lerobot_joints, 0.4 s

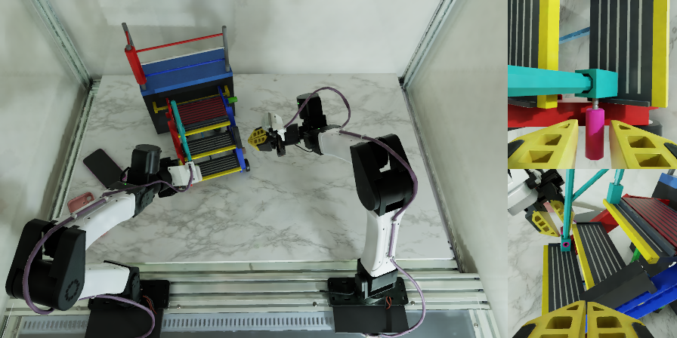R joints 20 115 70 7 -68 -47, 382 -11 147, -2 97 -23, 98 6 19, 0. L joints -13 74 31 0 8 66, 324 195 84, 65 -32 -69, -76 -23 -61, 20. Camera -170 -5 946, 50 -1 -87, -1 -100 1
{"right_j1.pos": 19.9, "right_j2.pos": 114.8, "right_j3.pos": 70.4, "right_j4.pos": 6.6, "right_j5.pos": -68.4, "right_j6.pos": -46.7, "right_grip.pos": 0, "left_j1.pos": -13.2, "left_j2.pos": 74.4, "left_j3.pos": 30.9, "left_j4.pos": -0.4, "left_j5.pos": 8.0, "left_j6.pos": 65.6, "left_grip.pos": 21}

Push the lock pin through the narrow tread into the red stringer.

{"right_j1.pos": 19.9, "right_j2.pos": 114.8, "right_j3.pos": 70.4, "right_j4.pos": 6.6, "right_j5.pos": -68.4, "right_j6.pos": -46.7, "right_grip.pos": 0, "left_j1.pos": -11.8, "left_j2.pos": 67.0, "left_j3.pos": 29.8, "left_j4.pos": -7.6, "left_j5.pos": 3.0, "left_j6.pos": 56.6, "left_grip.pos": 82}
